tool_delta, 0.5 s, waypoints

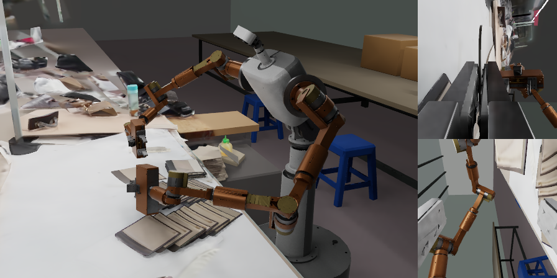R -268 645 1660, 40 5 -91, -2 100 5, 52. L -267 659 1350, -57 19 80, 2 -97 24, 1. Base. Head -8 57. Camera 862, 0 34 94, 100 0 0

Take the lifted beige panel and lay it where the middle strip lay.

R500500499500500500501 L416546541494491499499 E500500
